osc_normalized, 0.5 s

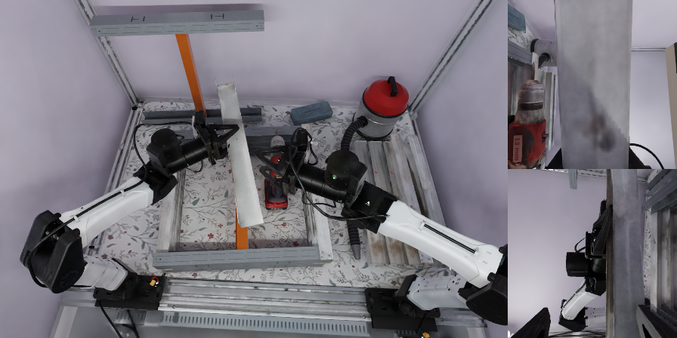R 241 17 377, 38 92 -10, 6 -13 -99, 81. L 356 94 328, 53 -85 1, 1 2 100, 33. Camera -99 15 955, 49 3 -87, 5 -100 -1

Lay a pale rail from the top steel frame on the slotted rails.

[0.015, -0.008, 0.024, 0.074, 0.016, 0.013, -0.74, 0.016, -0.060, 0.004, -0.067, -0.010, 0.015, 0.78]
